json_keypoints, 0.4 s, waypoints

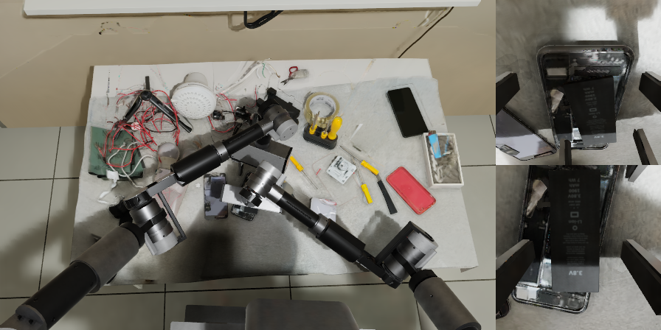R 450 43 34, 30 -4 -95, -14 -99 -1, 58. L 517 40 27, -21 6 -98, -34 -94 1, 82. Camera 58 59 1228, 38 0 -92, 5 -100 2
{"right": {"points": [413.9, 47.1, 148.4, 455.4, 81.5, 34.2, 444.1, 4.0, 33.6]}, "left": {"points": [542.2, 32.7, 144.2, 500.1, -7.6, 27.5, 534.4, 88.4, 26.5]}}

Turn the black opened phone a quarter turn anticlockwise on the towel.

{"right": {"points": [414.2, 47.3, 148.0, 455.7, 81.1, 33.9, 444.5, 4.8, 33.3]}, "left": {"points": [541.3, 31.9, 129.8, 499.3, -7.9, 13.2, 533.7, 87.3, 12.2]}}
